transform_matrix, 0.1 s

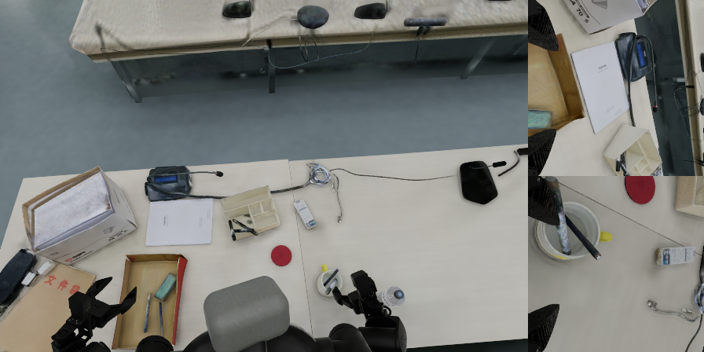R 226 -356 120, 57 7 -82, 25 -96 9, 92. L 277 441 232, 75 -32 -57, -40 -92 -2, 92. Camera 58 -49 1323, 48 -2 -88, -8 -100 -2
right matrix: 0.782 0.254 0.569 0.226 0.262 -0.963 0.070 -0.356 0.565 0.095 -0.819 0.120; gripper: 0.092
left matrix: 0.519 -0.403 0.754 0.277 -0.244 -0.915 -0.321 0.441 0.819 -0.018 -0.573 0.232; gripper: 0.092

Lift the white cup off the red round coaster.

right matrix: 0.791 0.220 0.571 0.217 0.229 -0.972 0.057 -0.346 0.567 0.086 -0.819 0.115
